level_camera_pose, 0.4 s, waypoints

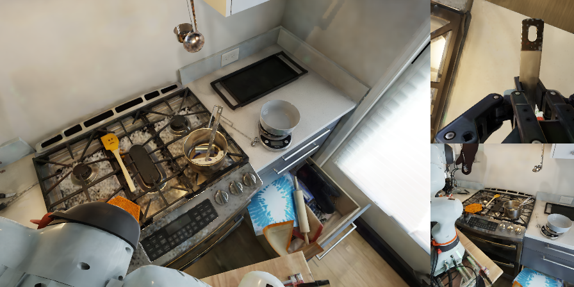R -611 749 36, 7 99 -14, -62 -7 -79, 18. Camera 903, 0 84 54, 100 0 0
R347687259507599486438493421018

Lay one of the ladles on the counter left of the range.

R343706257509599486422499438000
